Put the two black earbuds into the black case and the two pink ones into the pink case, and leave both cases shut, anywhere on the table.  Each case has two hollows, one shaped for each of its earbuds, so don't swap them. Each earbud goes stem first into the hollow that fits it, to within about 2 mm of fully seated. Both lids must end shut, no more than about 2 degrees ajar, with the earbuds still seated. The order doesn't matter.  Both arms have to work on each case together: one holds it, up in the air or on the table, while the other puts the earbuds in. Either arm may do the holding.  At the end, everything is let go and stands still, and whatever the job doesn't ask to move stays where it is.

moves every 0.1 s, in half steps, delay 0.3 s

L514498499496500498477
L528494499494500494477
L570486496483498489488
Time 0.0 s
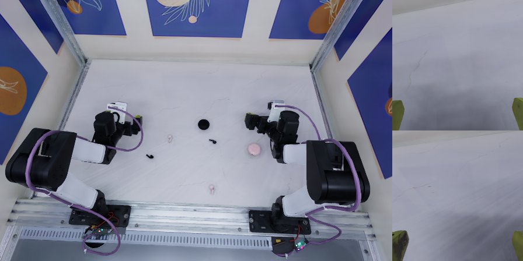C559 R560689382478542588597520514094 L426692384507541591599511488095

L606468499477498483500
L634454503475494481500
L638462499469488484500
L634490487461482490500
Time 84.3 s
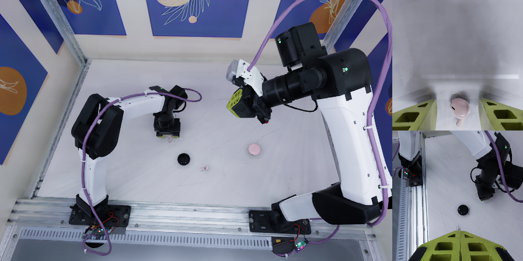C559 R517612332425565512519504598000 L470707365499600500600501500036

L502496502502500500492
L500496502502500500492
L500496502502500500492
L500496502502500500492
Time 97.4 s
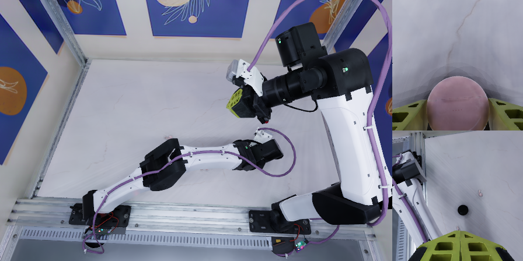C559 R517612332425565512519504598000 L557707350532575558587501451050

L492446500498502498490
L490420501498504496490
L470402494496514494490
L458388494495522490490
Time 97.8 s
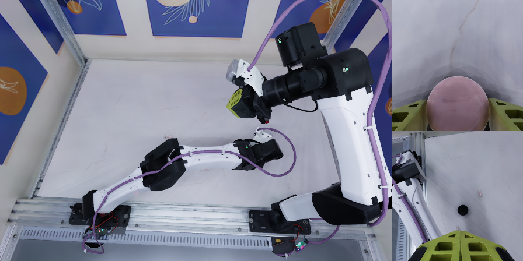C559 R517612332425565512519504598000 L556707350529577557587503451050

L436384493493532488490
L432386500493538484490
L424394496493546480490
L425396492495554474490
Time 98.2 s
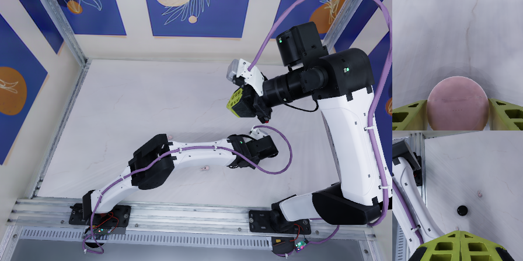C559 R517611332425565512519504598000 L546699346527582550583507445050

R498504500 L423398484498562468490
R498506502 L421394482504566464490
R483522515500494502500 L417396480512572457490
R469540526500488506500 L415398478518576451490
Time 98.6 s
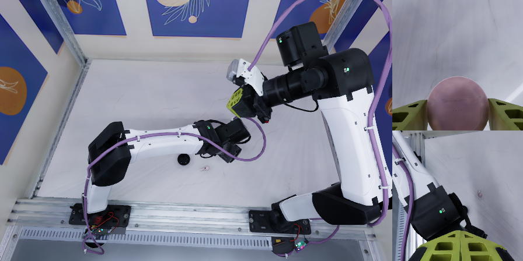C559 R517611332425564512519504598000 L524686343534587537571502430050

R444576543503478514500 L411406477525578447490
R423596552507466520500 L409410475531580444490
R414606548513460527500 L431420476535572446490
R414602542520458533500 L451428477535566450490
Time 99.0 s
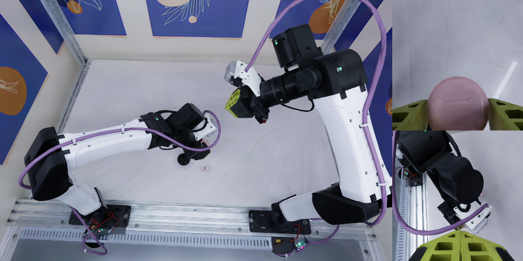C559 R515616334424565509518507598000 L500676339551583522549494413050

R423600530522462535500 L489446481530552462490
R431594520522464535500 L509460486523538471490
R444578507522468533500 L522470491515528477490
R452566498520470529500 L520474497511518481490
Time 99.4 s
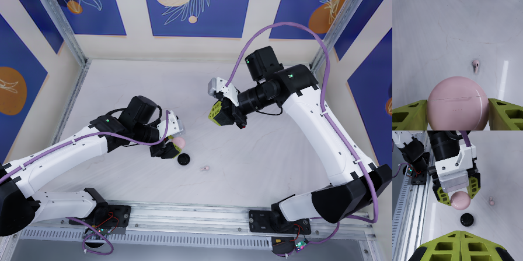C559 R506636339419559495502511599000 L483668337570570514524496403050

R456554492517476525500 L518474505511512483490
R457546488513480521500 L518474507511508483490
R451534486511484517500 L516476507509506484490
R445526487507490514500 L514476509509504486490
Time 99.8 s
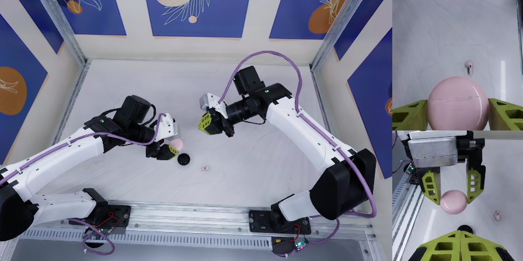C559 R499650339414550487488505599000 L483667334574567509513498401050

R451518490505494510500 L515476511511504487490
R462516494500498506500 L513478513509502489490
R478514501 L509484512508500494490
R488518503 L504490508506500496490
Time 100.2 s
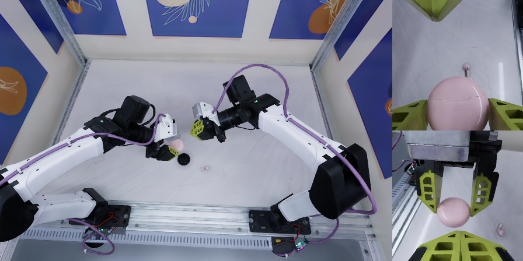C559 R493654338413546483481499598000 L483666334576565507510498401050

R494522500 L502496504
R496524498
R496526498
R496526498 L498504500
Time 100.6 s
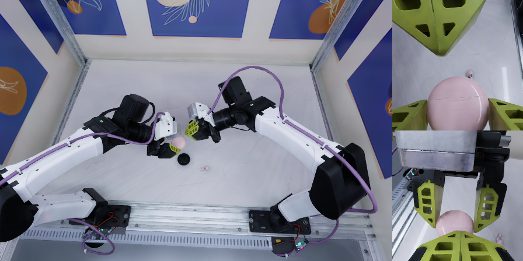C559 R489653337411543483480496598000 L485664335579561508509502400050

R496522498 L498504500
R498512500 L498504500
L498504500
L498504500
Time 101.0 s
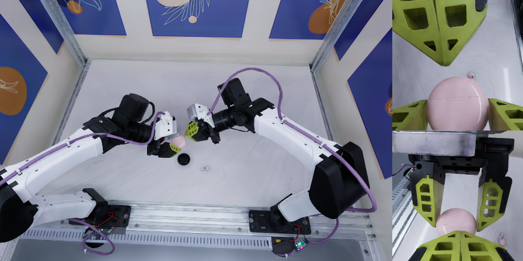C559 R489655337411543483480498598000 L485663335579560509509503400050

L498504498
L500504498
L500504498
R488500493500506498500
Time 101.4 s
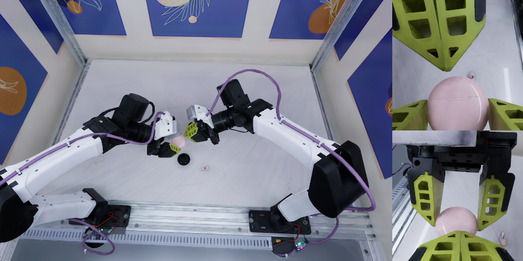C559 R489656337411543483480498598000 L485663335579560509509503400050

R477502487502512498500
R475502485502512500500
R482494493506512502500
R494492502506510502500 L506490506
R500494506506508502500 L506488506
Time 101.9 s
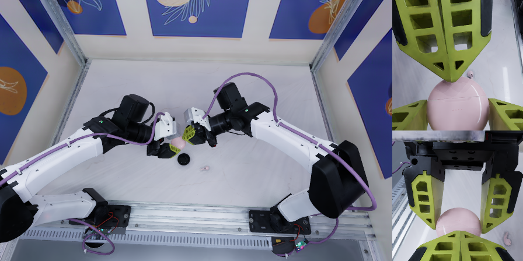C559 R486659335412544483481500598000 L484665335579561508509501400050

R508494506506506502500 L506490506
R512496505506506502500 L506488506
R518498505504506500500 L506488504
R520500507504506498500 L506488504
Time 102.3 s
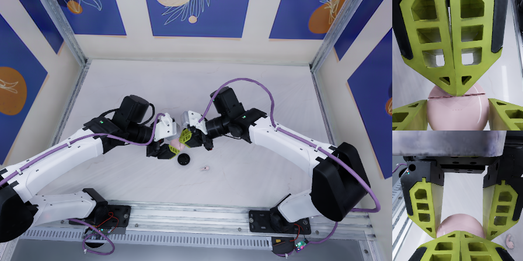C559 R484660334411544486484500599000 L484665335578562508510501400050

R522506505 L506490504
R524510505 L504490506
R522510505 L504490506
R520514503 L504488506
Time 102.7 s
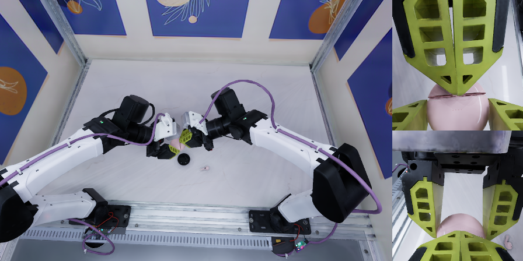C559 R485660334411543487484498599000 L484665335578562508510501400050

R518516501 L506488502
R516514501 L506488502
R514512501 L506488502
R512510499 L506488502
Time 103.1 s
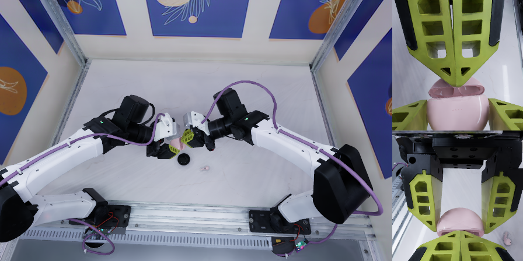C559 R486661335411543488486498599000 L484665335578563509510501401050

R512510499 L506488502
R512510499 L506488502
R512510499 L506488502
R512510499 L506488502
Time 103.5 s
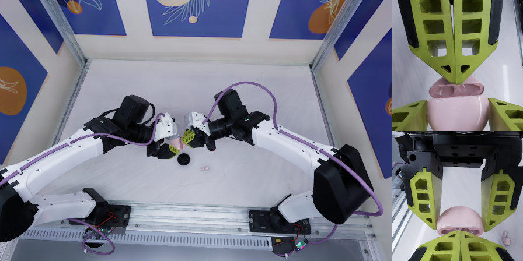C559 R486661335410543488486498599000 L484666335577563509510501401050

R508510498 L504490502
R506510498 L504492502
R504506498
R502502498 L494514496
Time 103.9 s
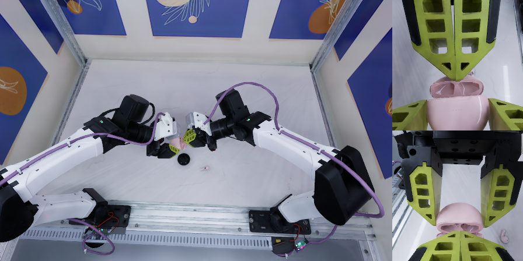C559 R487661335410543489486496599000 L484664335578562509510502401050

R502502498 L494514496
L494514496
R510498501498500498540 L496514494
R518496501498500498540 L494514496
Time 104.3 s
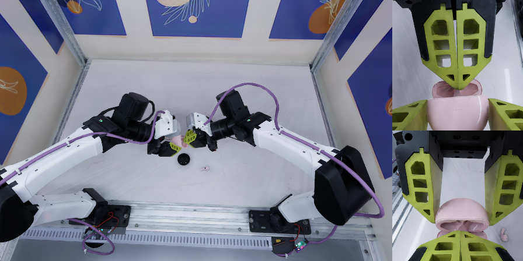C559 R488662335411543490486496599000 L485662336580560509509503400050

R528498509498502498527 L482512501496494504490
R537502514496504498500 L470512506498490504490
R516532537496510498500 L435512513496480504490
R485554557500512500500 L399516519496470506490
R450582575502516502500 L394530509490470509490
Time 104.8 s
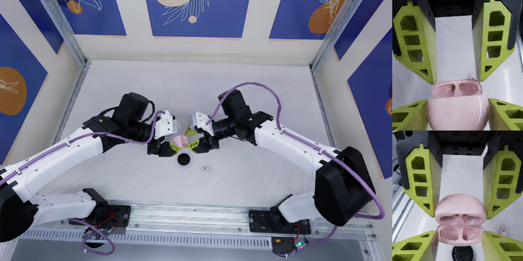C559 R490663336411545490487497599041 L485662336580559509509503400050

R429592596506522504500 L411546493485478513490
R417580602512524509500 L445558475479490515490
R411562603517524513500 L462562470477496517490
R415542601519522515500 L472560469479498517490
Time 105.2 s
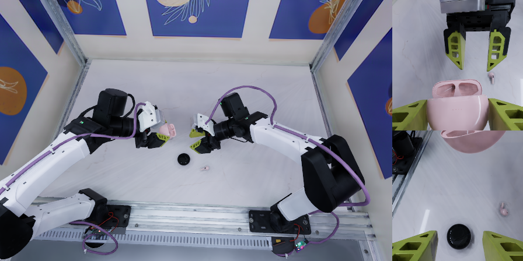C559 R491677342415552493495506600041 L474656343581553525524509403050

R419526598521522517500 L474556471479496515490
R421502594523518519500 L475556473479496515490
R424488588523516521500 L475554473479496515490
R436476571521510521500 L477548475481496515490
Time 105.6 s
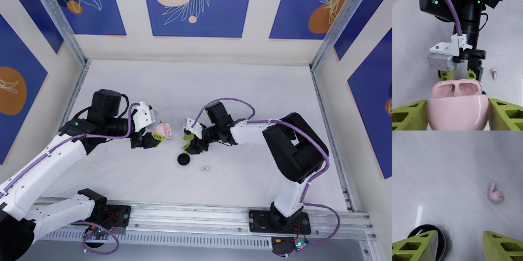C559 R484698351418558500507509599041 L472657343580553526525509404050

R445470557519508521500 L483534481487496511490
R454462544517504521500 L487524487490496509490
R458456536517502521500 L490514493494498506490
R460454532517500519500 L494508498
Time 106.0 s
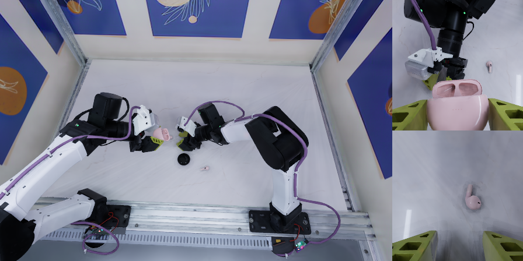C559 R479704359419558508514506599041 L470661341579557523525504403050

R459454530517498519500
R461456528515498519500
R461456528515498519500 L502498504
R465458526515498517500 L502498504
